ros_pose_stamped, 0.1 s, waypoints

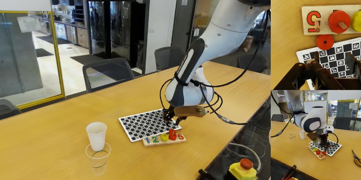R 454 -243 60, 18 -8 -98, 60 80 5, 52. Camera 105 450 593, 60 -68 -42, -74 -68 4
pose: {position: {x: 0.4542, y: -0.2432, z: 0.0603}, orientation: {x: 0.315, y: 0.944, z: -0.008, w: 0.100}}
gripper: {position: 0.0520}

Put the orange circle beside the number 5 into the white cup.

pose: {position: {x: 0.4498, y: -0.2454, z: 0.0516}, orientation: {x: 0.319, y: 0.942, z: -0.010, w: 0.101}}
gripper: {position: 0.0516}
